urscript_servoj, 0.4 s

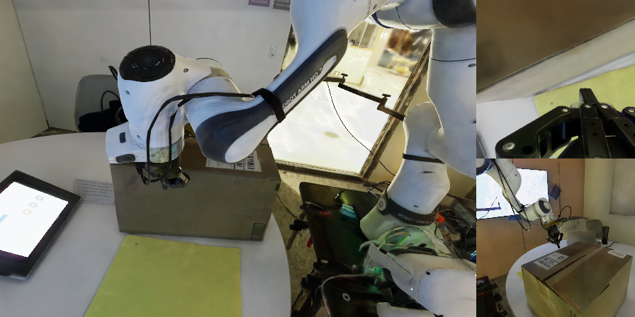R joints 7 28 9 -104 -36 126 -35, 637 88 254, 9 -40 -91, -95 25 -20, 0. Camera 467 527 628, 1 -86 -52, -98 -10 15
servoj([0.1307, 0.4933, 0.1534, -1.8172, -0.6212, 2.1986, -0.6157])
rq_move(255)

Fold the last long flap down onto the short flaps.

servoj([0.1388, 0.5554, 0.1193, -1.8278, -0.6963, 2.2709, -0.5867])
